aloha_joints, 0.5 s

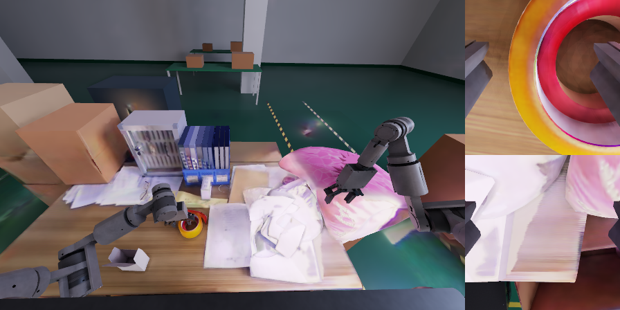R joints 129 -52 -82 -99 52 139 27, 493 -474 225, -2 1 -100, 2 -100 -1, 74. L joints 59 92 -48 -94 -15 107 -74, 495 225 45, 17 2 -98, 16 -99 0, 60. Torso joints 29. Base. Camera 103 -2 812, 77 -3 -64, -2 -100 2
[1.037, 1.599, -0.840, -1.645, -0.256, 1.861, -1.290, 0.80, 2.260, -0.901, -1.434, -1.728, 0.916, 2.425, 0.473, 1.00, 0.029, 0.000, 0.000, 0.000]

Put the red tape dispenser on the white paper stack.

[1.051, 1.599, -0.829, -1.615, -0.245, 1.819, -1.281, 0.10, 2.260, -0.901, -1.434, -1.728, 0.916, 2.425, 0.473, 1.00, 0.029, 0.000, 0.000, 0.000]
